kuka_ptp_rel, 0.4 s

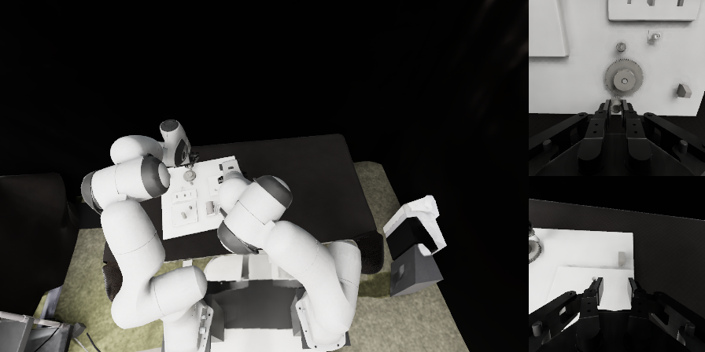R joints 68 42 -34 -129 5 201 -14, 575 82 77, 66 13 -74, 21 -98 1, 34. L joints 18 35 -14 -109 16 151 118, 660 292 66, 14 1 -99, -17 98 -2, 15. Camera -175 -33 1194, 55 -3 -83, -6 -100 -1

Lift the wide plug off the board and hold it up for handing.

R: PTP_REL {A1 -2.04, A2 2.68, A3 1.01, A4 3.34, A5 -0.54, A6 -0.38, A7 0.73}
R: GRIP(33.6)
L: PTP_REL {A1 -0.03, A2 -0.06, A3 0.05, A4 -0.10, A5 0.32, A6 0.27, A7 0.15}
L: GRIP(0.3)
